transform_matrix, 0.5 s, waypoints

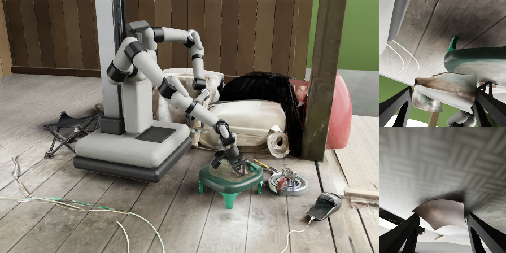R 564 -142 134, 37 15 -91, -48 88 -5, 52. L 288 32 258, 13 -64 -76, 82 50 -28, 66. Camera 853 -1665 912, -31 89 -34, 94 33 0
right matrix: -0.794 -0.479 0.374 0.564 -0.457 0.876 0.151 -0.142 -0.401 -0.051 -0.915 0.134; gripper: 0.052
left matrix: -0.559 0.819 0.130 0.288 0.586 0.501 -0.637 0.032 -0.587 -0.279 -0.760 0.258; gripper: 0.066

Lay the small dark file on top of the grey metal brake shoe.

right matrix: -0.794 -0.479 0.375 0.564 -0.458 0.876 0.151 -0.141 -0.401 -0.052 -0.915 0.141; gripper: 0.047
left matrix: -0.559 0.819 0.131 0.288 0.585 0.502 -0.637 0.032 -0.587 -0.279 -0.760 0.258; gripper: 0.050
